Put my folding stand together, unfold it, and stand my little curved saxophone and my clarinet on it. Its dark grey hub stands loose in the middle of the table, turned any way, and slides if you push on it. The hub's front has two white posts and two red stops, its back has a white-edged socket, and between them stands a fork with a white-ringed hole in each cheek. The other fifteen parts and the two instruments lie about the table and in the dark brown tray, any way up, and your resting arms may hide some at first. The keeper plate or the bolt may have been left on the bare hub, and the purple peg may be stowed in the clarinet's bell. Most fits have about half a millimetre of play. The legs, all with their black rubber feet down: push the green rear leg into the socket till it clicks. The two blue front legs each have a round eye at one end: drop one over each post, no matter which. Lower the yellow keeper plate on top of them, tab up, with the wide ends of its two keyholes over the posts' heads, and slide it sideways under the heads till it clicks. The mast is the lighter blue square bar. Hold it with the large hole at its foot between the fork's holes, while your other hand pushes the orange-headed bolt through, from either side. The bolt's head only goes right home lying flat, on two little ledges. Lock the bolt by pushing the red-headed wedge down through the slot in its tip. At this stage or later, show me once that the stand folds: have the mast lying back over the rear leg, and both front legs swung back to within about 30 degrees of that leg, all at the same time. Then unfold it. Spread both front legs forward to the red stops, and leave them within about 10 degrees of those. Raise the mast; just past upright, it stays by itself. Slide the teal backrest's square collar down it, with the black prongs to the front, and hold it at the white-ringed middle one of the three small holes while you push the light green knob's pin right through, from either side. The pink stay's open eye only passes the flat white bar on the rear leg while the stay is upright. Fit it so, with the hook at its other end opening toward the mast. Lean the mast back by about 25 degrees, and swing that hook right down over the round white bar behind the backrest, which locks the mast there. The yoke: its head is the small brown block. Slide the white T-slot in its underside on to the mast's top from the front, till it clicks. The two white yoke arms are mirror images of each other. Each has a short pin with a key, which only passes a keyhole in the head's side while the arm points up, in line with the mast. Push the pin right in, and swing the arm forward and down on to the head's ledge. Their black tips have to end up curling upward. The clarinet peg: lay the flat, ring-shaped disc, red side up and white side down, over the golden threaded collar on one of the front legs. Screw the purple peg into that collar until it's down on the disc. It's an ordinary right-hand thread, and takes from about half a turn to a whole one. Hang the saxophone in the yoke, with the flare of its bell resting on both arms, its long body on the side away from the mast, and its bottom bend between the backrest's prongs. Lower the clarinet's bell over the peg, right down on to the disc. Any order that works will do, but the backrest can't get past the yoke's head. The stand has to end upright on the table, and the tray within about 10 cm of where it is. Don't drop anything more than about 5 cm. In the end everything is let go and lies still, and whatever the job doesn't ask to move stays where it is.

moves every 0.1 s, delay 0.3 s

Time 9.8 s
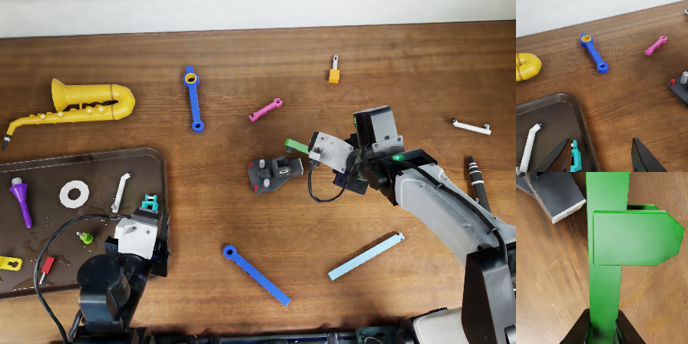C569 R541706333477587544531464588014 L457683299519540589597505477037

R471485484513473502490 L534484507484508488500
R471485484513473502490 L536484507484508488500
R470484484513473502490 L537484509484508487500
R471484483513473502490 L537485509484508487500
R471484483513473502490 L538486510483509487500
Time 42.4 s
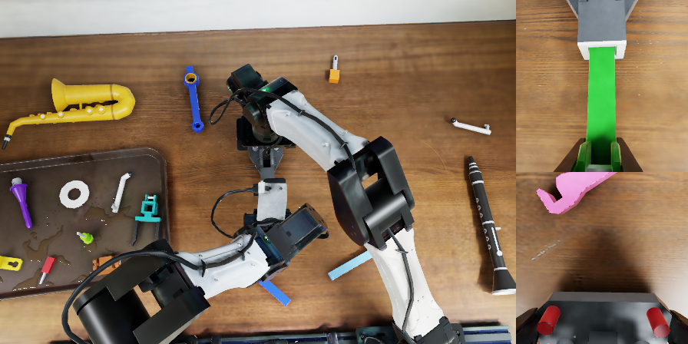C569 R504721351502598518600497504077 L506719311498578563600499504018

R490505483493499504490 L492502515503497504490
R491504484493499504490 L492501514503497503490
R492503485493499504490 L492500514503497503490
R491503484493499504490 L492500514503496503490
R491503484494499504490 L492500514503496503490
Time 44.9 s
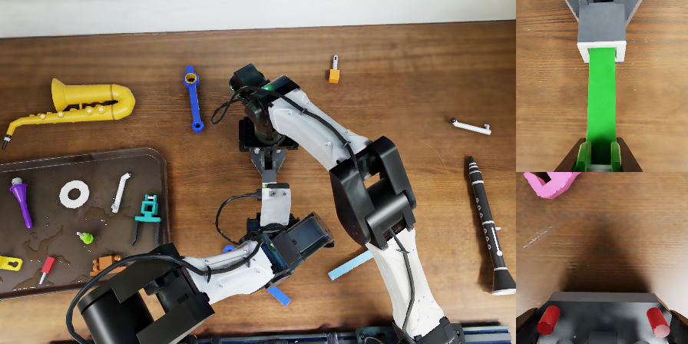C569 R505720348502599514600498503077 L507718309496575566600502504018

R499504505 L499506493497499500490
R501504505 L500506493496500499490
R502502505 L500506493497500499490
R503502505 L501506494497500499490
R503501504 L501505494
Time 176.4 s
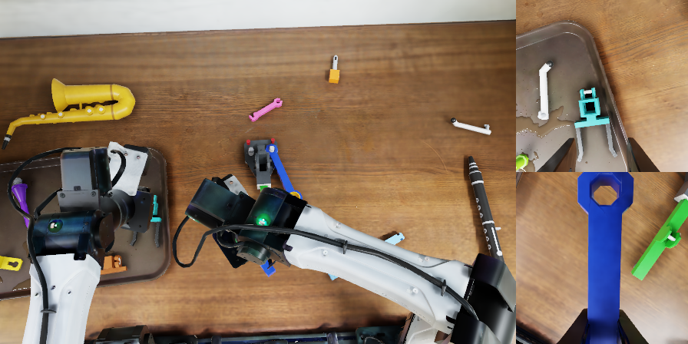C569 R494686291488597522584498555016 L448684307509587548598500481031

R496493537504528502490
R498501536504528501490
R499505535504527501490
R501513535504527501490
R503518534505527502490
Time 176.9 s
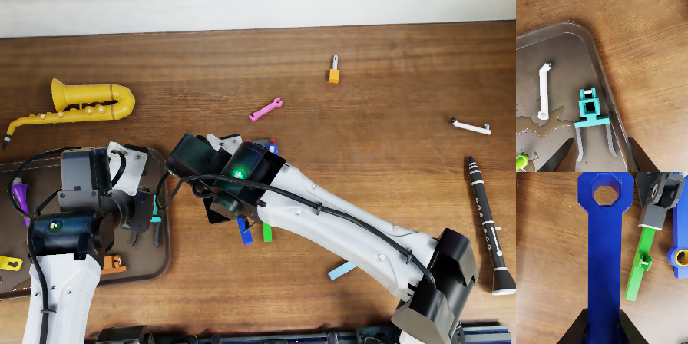C569 R490680306496596527597497525016 L448684307509587548598500481031

R505525531505528501490
R505529529506528502490
R503520520505520502490
R503521516504515501490
R504527514504512501490
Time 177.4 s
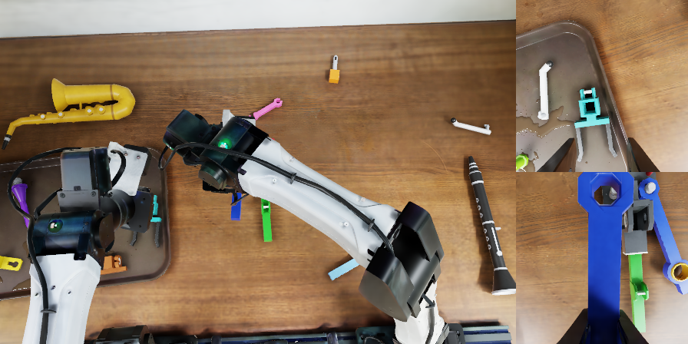C569 R491688319506595530600496493016 L448684307509587548598500481031

R503535513502510500490
R507540508500507497490
R507539505499505497490
R506536503500503497490
R506526501499502497490
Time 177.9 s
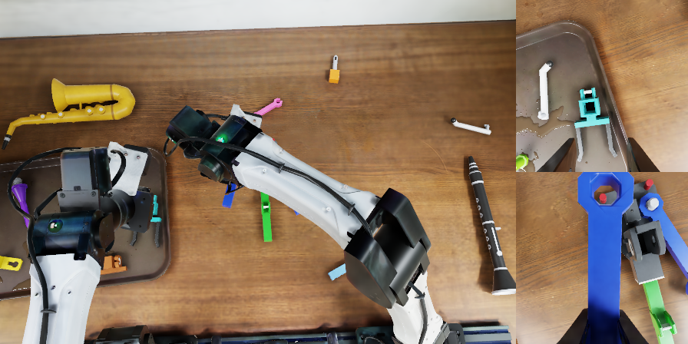C569 R490696326508594534597501476016 L448684307509587548598500481031

R507521499499502497490
R506518498
R506518498
R506519497
R506520497
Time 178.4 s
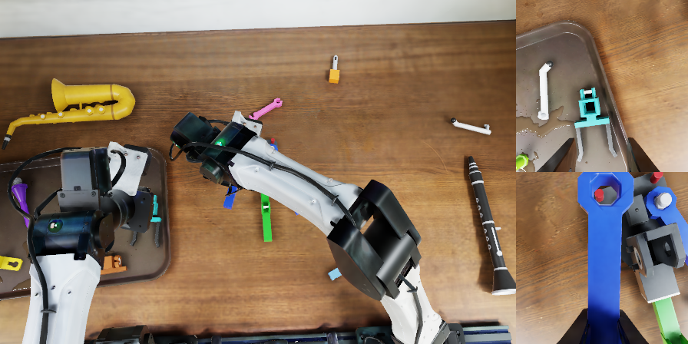C569 R490705328509594534597500475016 L448684307509587548598500481031

R506520497
R506520497
R506520497
R506517497
R507517497
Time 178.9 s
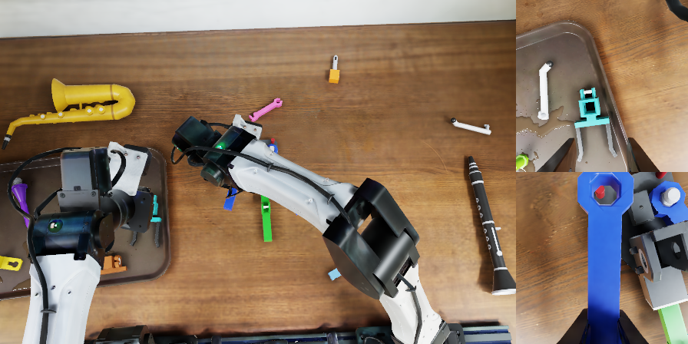C569 R490708328509594534597500474016 L448684307509587548598500481031

R506518497
R507517497
R507515496499501497490
R507512497
R506510497
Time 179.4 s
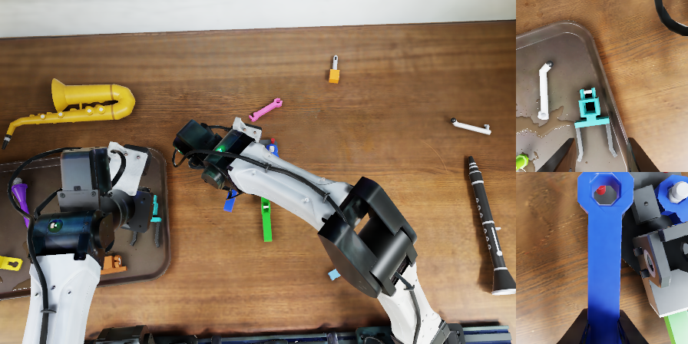C569 R490711328509594534597500474016 L448684307509587548598500481031

R506510497
R506510497
R505508498
R503505499
R502502500
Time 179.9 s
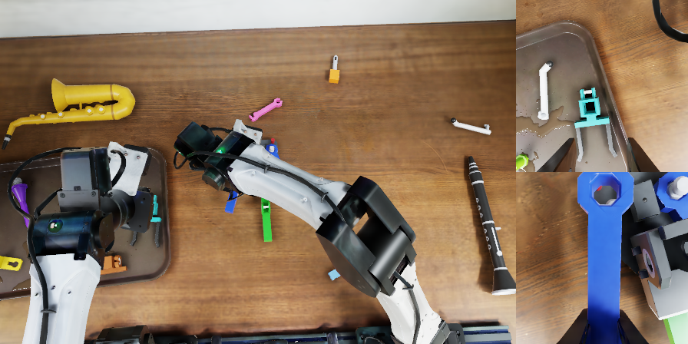C569 R491713328510594533597499474016 L448684307509587548598500481031

hold
hold
hold
hold
R498500499
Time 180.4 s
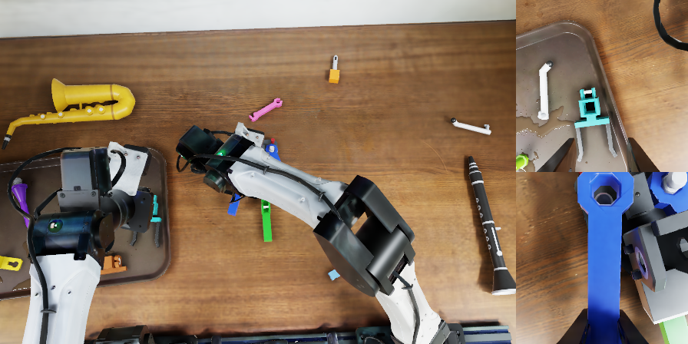C569 R492715327512594533596497474016 L448684307509587548598500481031

R497501498
R497503498
R497505499
R498507498499499499490
R499508497
R499506497
R498503497
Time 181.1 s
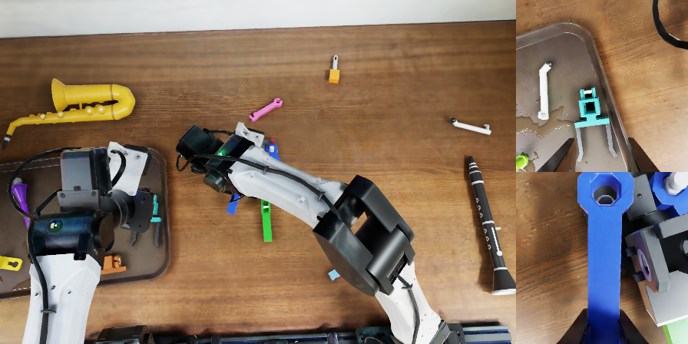C569 R492715328511594534596498473016 L448684307509587548598500481031

R498502498
R498502498
R498502498
R498502498
R498501498
R498501498
R499501498
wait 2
R499502499
R499502499
R499503499
R500503499499500499490
hold
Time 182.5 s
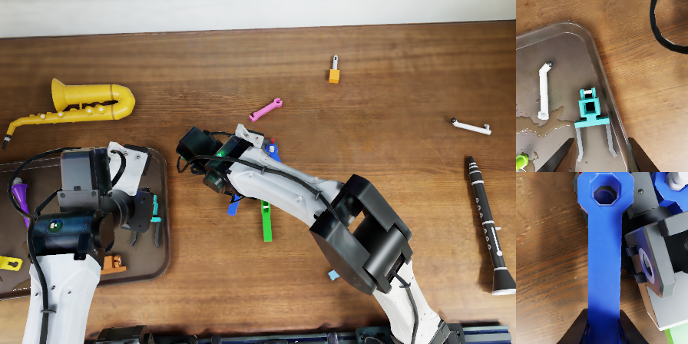C569 R492717327512594533596497473016 L448684307509587548598500481031

R499497500
R498495501
R498495501
R498495501
R498495501
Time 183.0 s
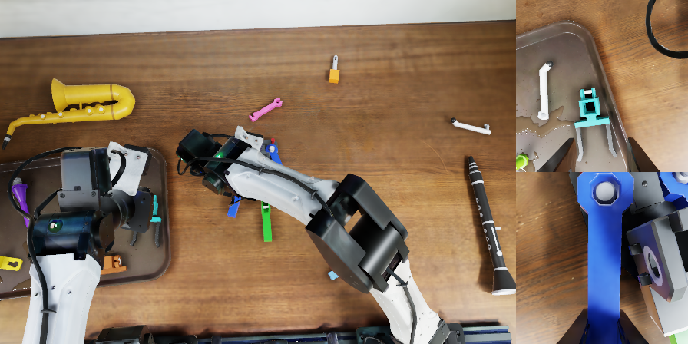C569 R492719327513594532596496473016 L448684307509587548598500481031

R498496501
R498496501
R498497501
R498497501
R498497501
R498498501
hold
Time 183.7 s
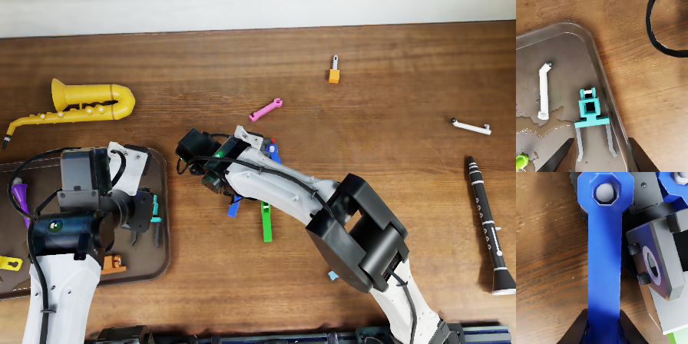C569 R492718327513594532596496473016 L448684307509587548598500481031

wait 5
R500503501
R501507500
R502509500500501501490
R502510500
R503513500
R505516499
R505519498
R506518497
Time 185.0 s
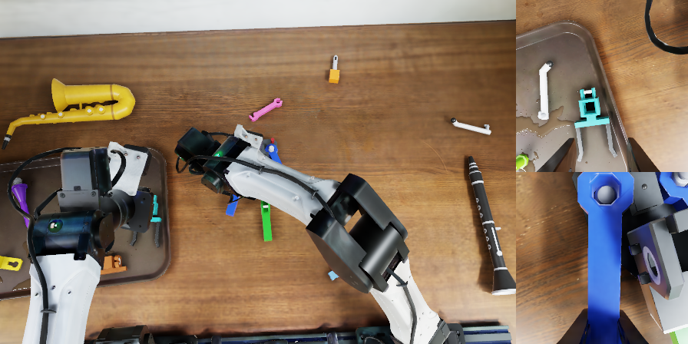C569 R491718328512594533596497472016 L448684307509587548598500481031

R506517497
R506515497
R506514496
R506514496
R506515496
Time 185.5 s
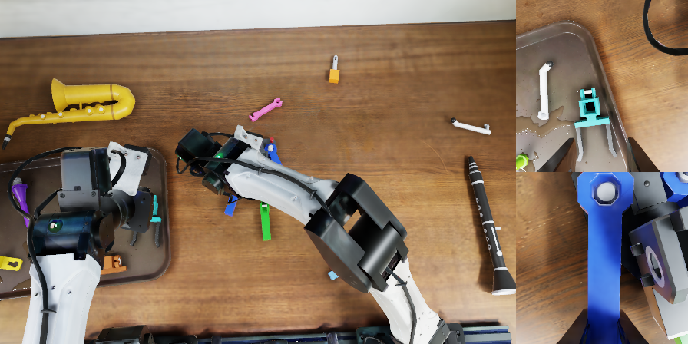C569 R490719328511594534596499471016 L448684307509587548598500481031

R506513496
R505508496
R505506496
R505506496
R505506496
R505505496
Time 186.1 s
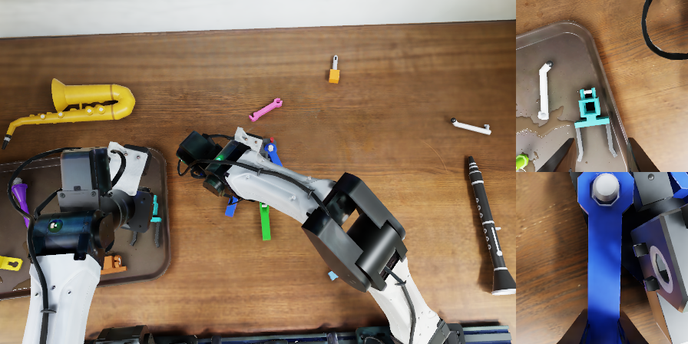C569 R491721328511593534596499472016 L448684307509587548598500481031

R504505496
R504505496
R504505496
R504505496
R504504496
R504504497
R503503497
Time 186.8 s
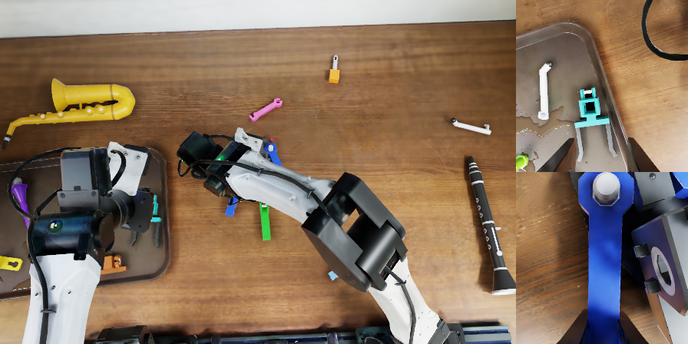C569 R491721328511593534596499472016 L448684307509587548598500481031

R503503497
R503503497
R503503497
R503503497
R503503497
R503503497
R503503497
R503503497
R503503497
R502502498499500500490
R501501500500500500490
R502501499500500499514
R502501498499500499513
R502500499500501500509
R498498502
R498498501
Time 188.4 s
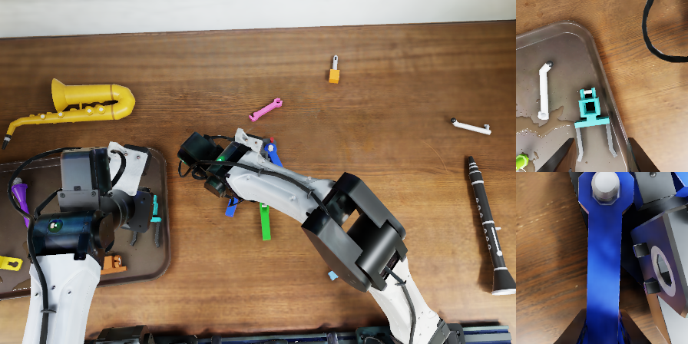C569 R491722328511594534596498473023 L448684307509587548598500481031

R498498501
R498498501
R498498501
R498498501
R498498501
R498498501
R498498501
R498498501
R498498501
R498498501
R498498501
R498498501
R498498501
R498498501
R497488496500501501500 L486498493496500501500
R496478491500500500500 L473496486493499501500
R494470490 L463494486493499502500
R492462491502501502500 L462490492496502501500
R487456495504502505500 L466492493497504501500
R494448500507499508500 L466495494497506500500
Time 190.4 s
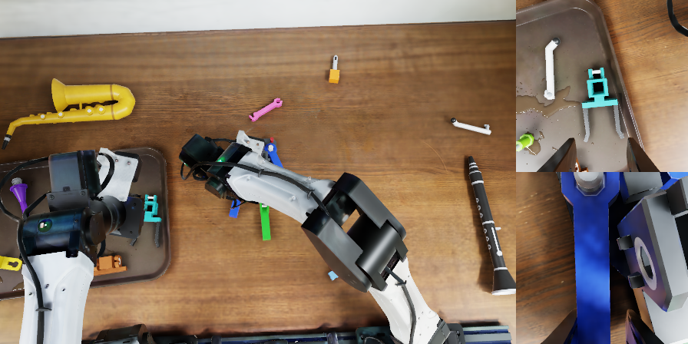C569 R493722326514594531596494474028 L442685302506591541599500486031

R499441505511495511500 L464496494498506500500
R507438504511493510500 L465497495498506500500
R516445503510491508500 L465499494498506501500
R524453502509490507500 L464500494498506501500
R528458503508491506500 L464501494498506500500
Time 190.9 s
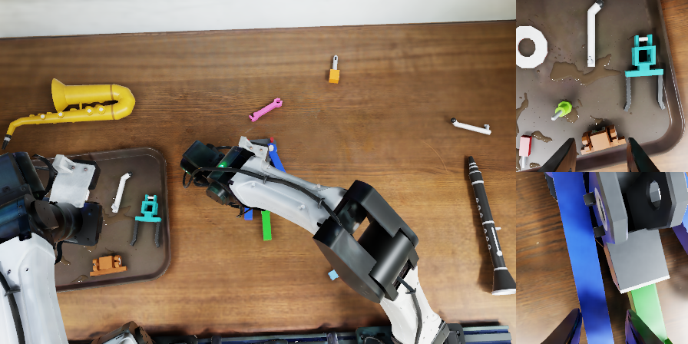C569 R497716320516594529597490480028 L426686297504595531599499490031

R530458504508491506500 L463502494498505500500
R530459504509491506500 L462503494499505501500
R530462503508491506500 L464504494499505501500
R530463504508491505500 L463505494498504501500
R531465504508491505500 L460506494497504501500
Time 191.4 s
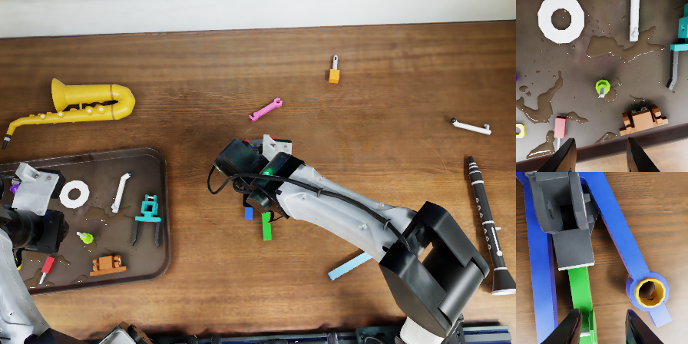C569 R510706317509593535599493493028 L410688293504597525599499489031

R530466504508491505500 L460507493497503502500
R531466503508491506500 L459509492496503502500
R532467503508491506500 L458510491495503503500
R531468503508491505500 L459510492496502503500
R531469503508490505500 L459513492495502503500
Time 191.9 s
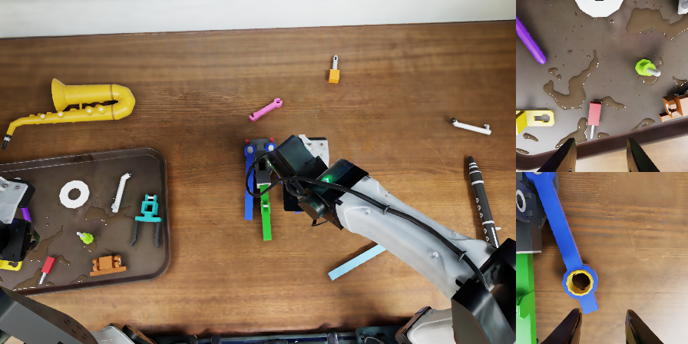C569 R526700316504592538600495503028 L396693289505598519599497488031

R532470502508490504500 L458515492495501504500
R531470501508490504500 L459516492494501504500
R530470500508489504500 L464516492494501503500
R529471499507489504500 L469515493494501503500
R526473499507489503500 L474514494495501503500
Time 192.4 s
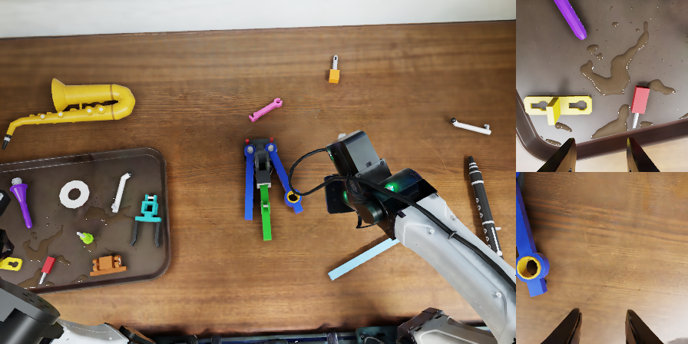C569 R542695315498591541599497512028 L381700285504599511599497488031

R518475500507490503500 L479511495496500503500
R513477500507491503500 L484505497
R510478500506493503500 L488501498
R509479500506494503500 L490498499
R507479501506495503500 L490498499
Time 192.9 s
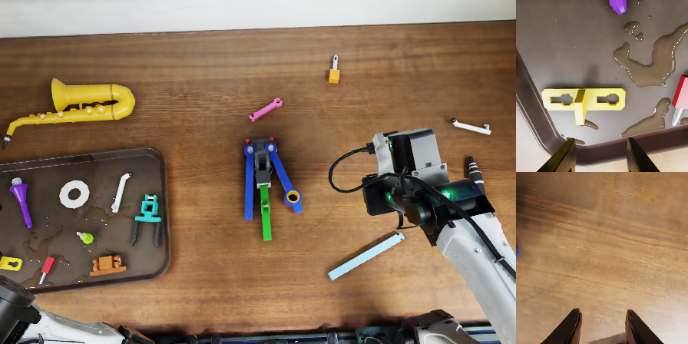C569 R556690314492590543598498522028 L373707283503600503599497488031

R505478502507496503500 L491498500
R505478502507497503500 L491499499
R505477502507498503500 L494500500
R505477503507498503500 L497500500
R503477504507499503500
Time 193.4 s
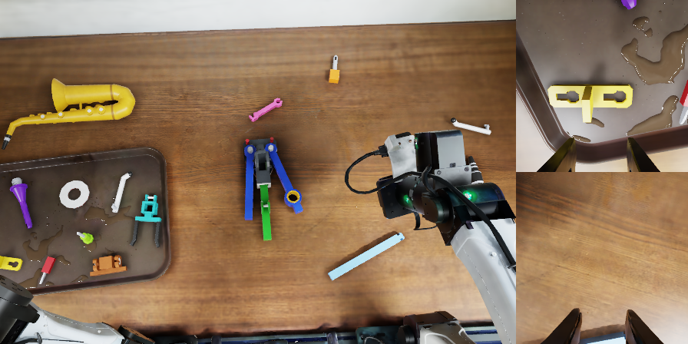C569 R560689313489590542596499529028 L371707283502600502599499489031

R501477505508500503500
R499477505508500502500
R499478505508501502500
R499479505507501502500
R499479505507502503500
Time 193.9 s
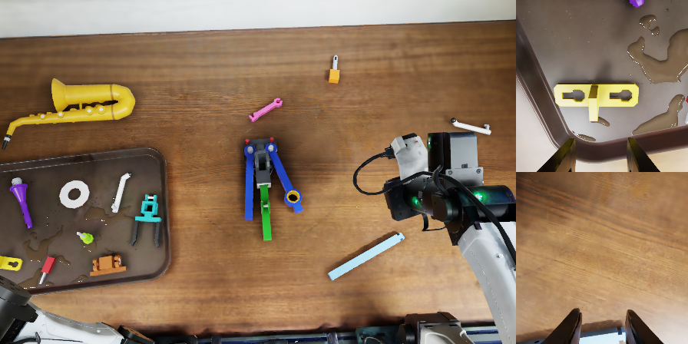C569 R562689312487590541595499531028 L370707283501600503599499488031

R499481506506502502500
R500485506504502502500
R500489505503502501500
R500494502
R500497501
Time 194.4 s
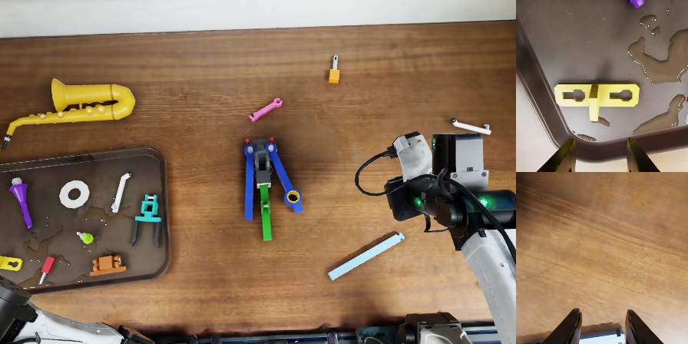C569 R562685313486588545595499532028 L370707283501600503599499488031

hold
hold
hold
hold
L500510501
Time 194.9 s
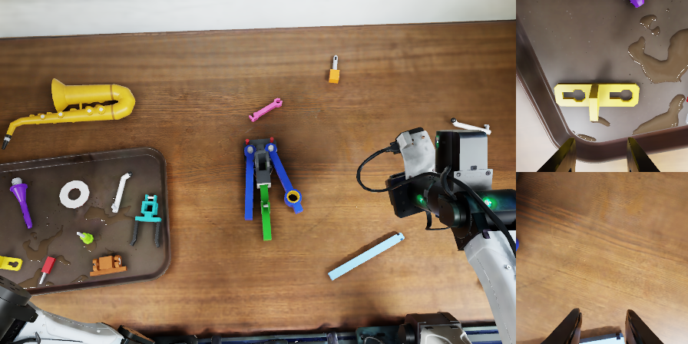C569 R562683314486587547595499530028 L370707283501600503599499488031

L499519502501500499500
L503520500
L510523498499500495500
L512523497500500495500
L513524497500500495500
L514519496499500494500
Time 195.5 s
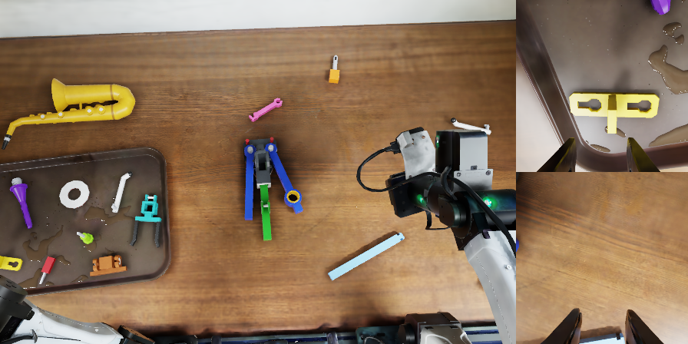C569 R562683314486587547595499530028 L367709284498600505599503488031

L514517497499501495500
L513516498499501495500
L514516498499501495500
L515517498499501495500
L515517498499501495500
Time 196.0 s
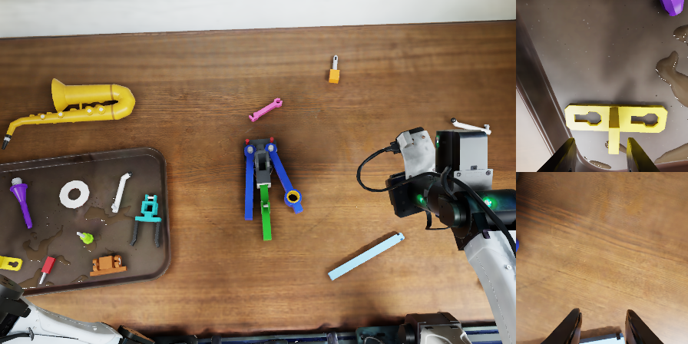C569 R562683314486587547595499530028 L367714285498600505599503489031

L515518499499501495500
L515515499499501495500
L516512498499501495500
L515509498499501496500
L515509499500501496500
